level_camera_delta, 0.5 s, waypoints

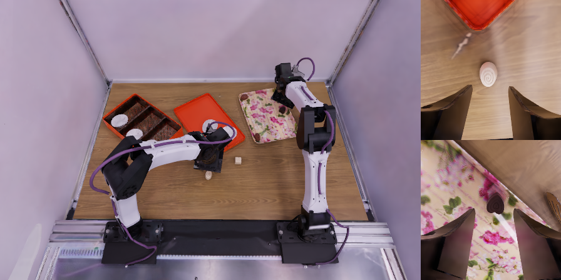R 322 887 749, 37 79 49, 81 -1 -59, 52. L -21 898 426, 8 94 32, 98 -2 -18, 49. Camera 952, -2 85 53, 100 2 0

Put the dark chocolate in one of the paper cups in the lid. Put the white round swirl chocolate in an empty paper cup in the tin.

R500500500500500500499 L497497499501499503501
